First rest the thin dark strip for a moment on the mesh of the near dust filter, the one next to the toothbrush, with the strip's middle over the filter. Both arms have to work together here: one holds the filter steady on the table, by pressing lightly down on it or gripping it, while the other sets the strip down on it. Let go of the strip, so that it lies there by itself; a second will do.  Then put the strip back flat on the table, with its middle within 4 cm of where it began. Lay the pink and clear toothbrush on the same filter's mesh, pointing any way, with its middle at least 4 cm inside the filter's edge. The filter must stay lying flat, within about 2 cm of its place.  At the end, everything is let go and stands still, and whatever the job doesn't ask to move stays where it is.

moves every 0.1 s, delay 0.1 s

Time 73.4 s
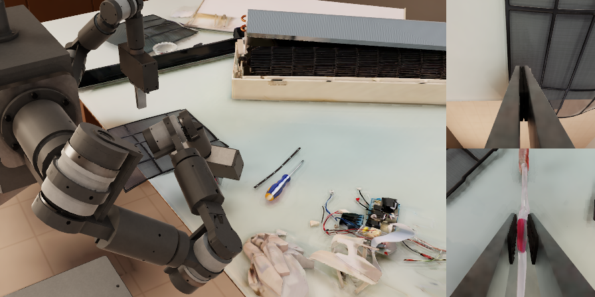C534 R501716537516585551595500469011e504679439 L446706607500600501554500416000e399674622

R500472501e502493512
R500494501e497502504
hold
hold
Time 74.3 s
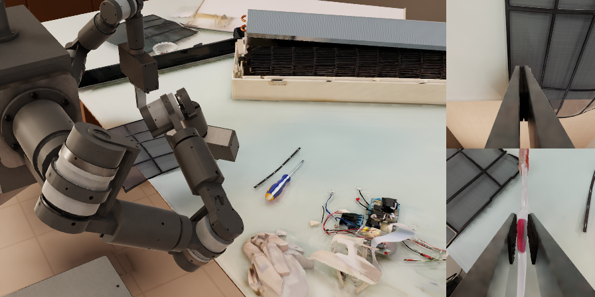C534 R495708545512585552596503473011e504675449 L446706607500600501554500416000e399674622

R445506558500489504500e482482549
R444504556500490503500e478479548
R449502548501491501500e477479541
R460500537501493500500e480483531
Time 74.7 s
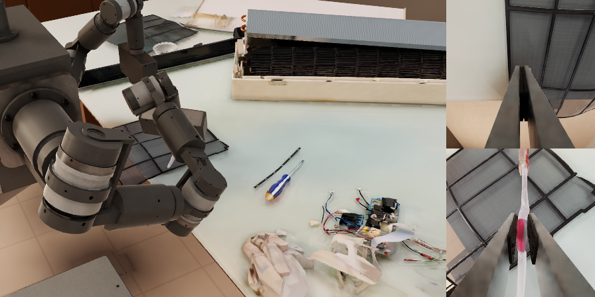C534 R472711568500585552599508488011e496668467 L446706607500600501554500416000e399674622

R477499522501496500500e487489518
R491500508e495496506
hold
hold
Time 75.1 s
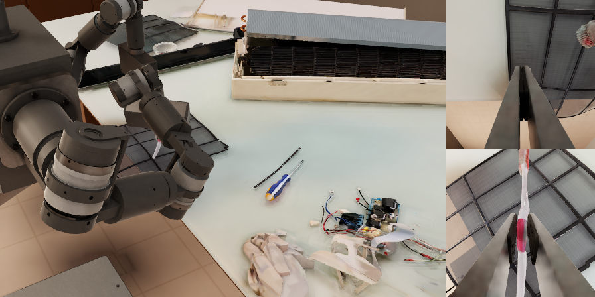C534 R463711576496585553599508494011e491663475 L446706607500600501554500416000e399674622

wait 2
R500506499
R500512499
R500510500
R500506500
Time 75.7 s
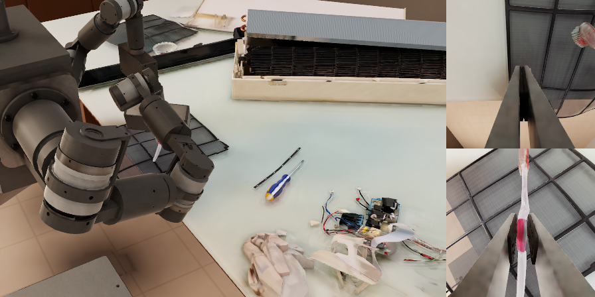C534 R463714576496584553599508494011e491665474 L446706607500600501554500416000e399674622

R500506500
R500504500499500500521
R500501500499500500521e496504500
R500499500500500500506e497505499
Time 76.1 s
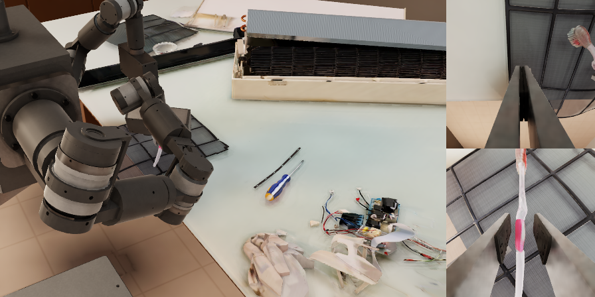C534 R464716576497585553599508493029e490666474 L446706607500600501554500416000e399674622

hold
hold
hold
R500494500
R500488500
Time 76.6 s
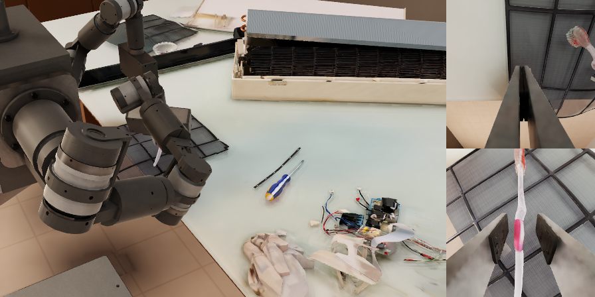C534 R464716576497585552599508493032e490666474 L446706607500600501554500416000e399674622

R500478500
R500469500
R500466500
R500467500
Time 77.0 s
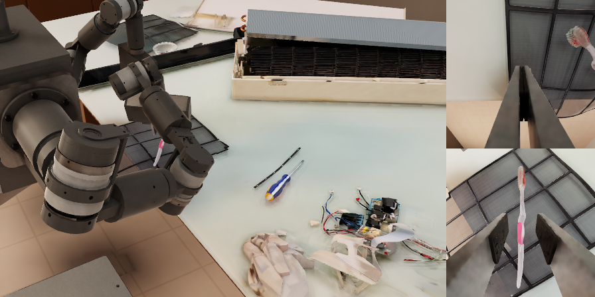C534 R464705576497585552599508493032e491662476 L446706607500600501554500416000e399674622

R500481500e497496505
R500496500e496503501
hold
hold
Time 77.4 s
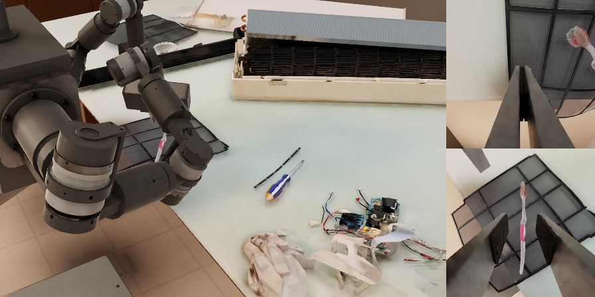C534 R464698576497585553599508493032e490659478 L446706607500600501554500416000e399674622

hold
hold
hold
hold
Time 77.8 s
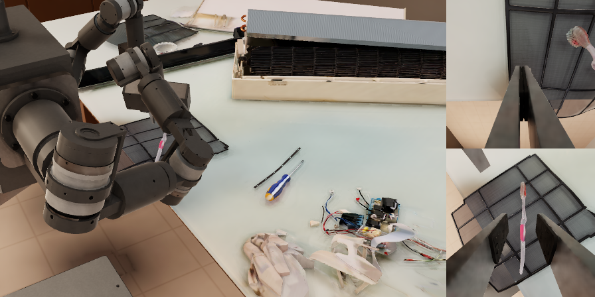C534 R464698576497585553599508493032e490659478 L446706607500600501554500416000e399674622

hold
hold
hold
hold
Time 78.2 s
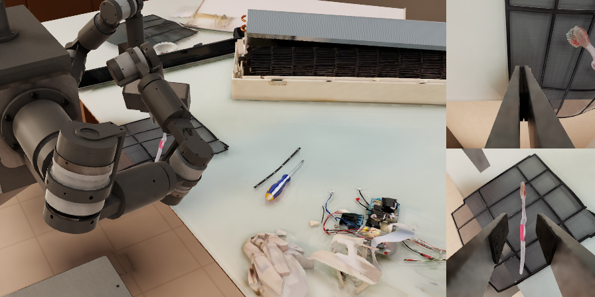C534 R464698576497585553599508493032e490659478 L446706607500600501554500416000e399674622

hold
hold
hold
hold
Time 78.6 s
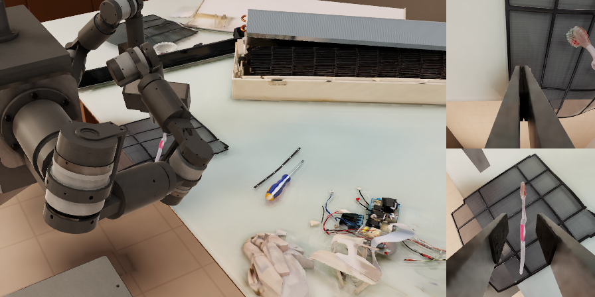C534 R464698576497585553599508493032e490659478 L446706607500600501554500416000e399674622

done
